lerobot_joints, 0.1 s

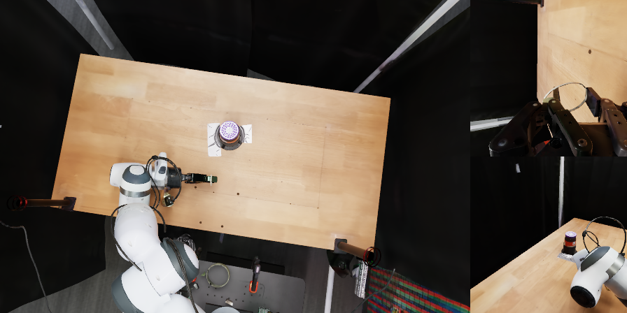R joints 46 47 -6 -102 -51 91 63, 490 138 81, 14 -95 -27, -4 27 -96, 41. Camera 423 47 1582, 11 2 -99, 18 -98 0
{"j1.pos": 45.9, "j2.pos": 47.2, "j3.pos": -5.8, "j4.pos": -101.8, "j5.pos": -51.5, "j6.pos": 91.0, "j7.pos": 62.6, "grip.pos": 46}

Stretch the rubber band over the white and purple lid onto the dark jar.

{"j1.pos": 46.2, "j2.pos": 46.8, "j3.pos": -5.9, "j4.pos": -102.6, "j5.pos": -51.4, "j6.pos": 91.4, "j7.pos": 63.0, "grip.pos": 45}
